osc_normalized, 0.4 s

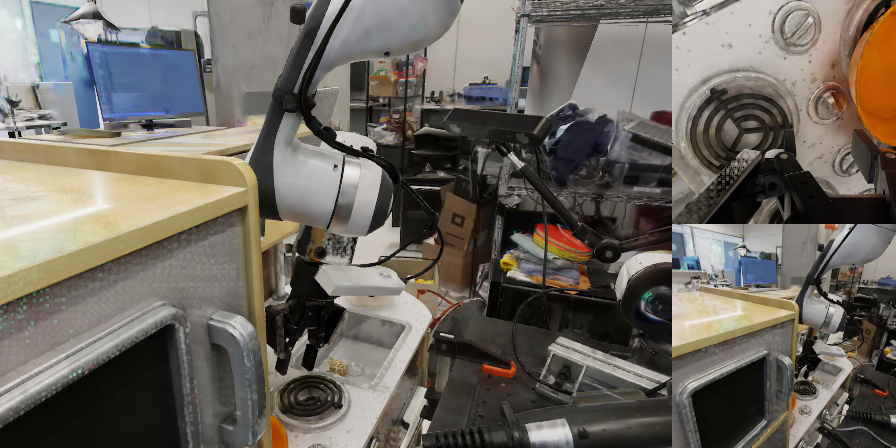R 561 -77 109, 13 28 -95, 36 88 30, 46. Camera 240 406 515, 44 -84 -31, -89 -46 0

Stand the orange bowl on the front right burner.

[-0.002, 0.113, 0.001, 0.027, -0.006, 0.081, -0.04]
